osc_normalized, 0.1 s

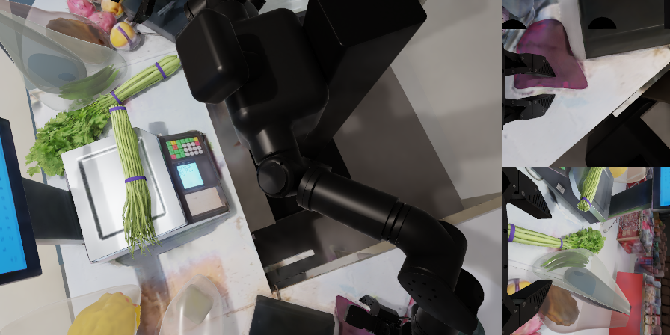R 266 -444 261, 74 34 -58, 40 -92 -3, 108. L -142 656 28, 0 0 -100, -69 -73 0, 35. Camera 118 331 1054, -8 -22 -97, -94 34 0

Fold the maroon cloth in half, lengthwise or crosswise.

[0.000, 0.000, 0.000, 0.000, 0.000, 0.000, -1.00, -0.002, -0.001, -0.008, 0.000, 0.000, 0.000, 0.37]
